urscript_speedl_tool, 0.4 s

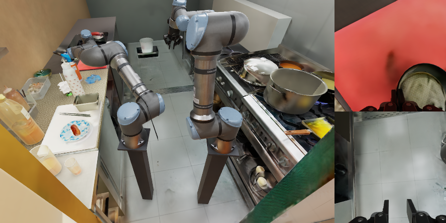R 22 494 1196, -14 95 29, 99 12 10, 28. L -710 712 1461, -27 88 40, 51 -22 83, 6. Camera 800, -1 69 73, 100 2 0

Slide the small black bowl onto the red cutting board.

speedl(in_tool([0.000, 0.000, 0.000, 0.00, 0.00, 0.00]), a=5) # right
rq_move(173) # right
speedl(in_tool([-0.005, -0.003, 0.010, -0.02, 0.03, 0.00]), a=5) # left
rq_move(255) # left
